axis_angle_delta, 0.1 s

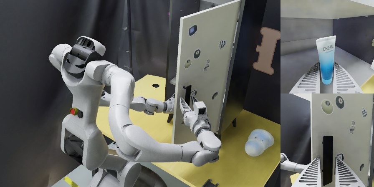R 248 -369 522, 65 76 0, 76 -65 0, 45. L 628 -228 178, 83 -45 -32, -48 -88 -1, 40. Camera -846 -997 1404, 63 53 -56, 64 -77 0

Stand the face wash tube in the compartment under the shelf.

right position: 0.0 0.0 0.0; gripper: 4.6
left position: 0.0 -0.1 -0.3; rotation: -0.23 -0.87 -0.44 0.3; gripper: 3.6
